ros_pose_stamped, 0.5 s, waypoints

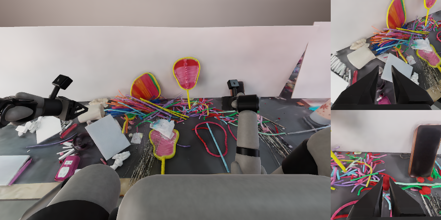R 572 -258 93, 74 4 -67, 6 -100 1, 13. L 420 395 203, 65 -31 -69, -42 -91 2, 30. Base. Camera 66 61 553, 70 0 -71, 0 -100 0
right_pose: {position: {x: 0.5722, y: -0.2579, z: 0.0927}, orientation: {x: -0.912, y: -0.030, z: -0.408, w: 0.007}}
right_gripper: {position: 0.0129}
left_pose: {position: {x: 0.4201, y: 0.3950, z: 0.2033}, orientation: {x: 0.899, y: -0.196, z: 0.380, w: 0.091}}
left_gripper: {position: 0.0296}
base: {forward: 0.0000, left: 0.0000, turn_left: 0.000}

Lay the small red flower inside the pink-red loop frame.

right_pose: {position: {x: 0.4901, y: -0.2205, z: 0.0735}, orientation: {x: -0.915, y: -0.161, z: -0.364, w: 0.056}}
right_gripper: {position: 0.0083}
left_pose: {position: {x: 0.4201, y: 0.3951, z: 0.2033}, orientation: {x: 0.899, y: -0.196, z: 0.380, w: 0.091}}
left_gripper: {position: 0.0299}
base: {forward: -0.0002, left: 0.0000, turn_left: 0.000}
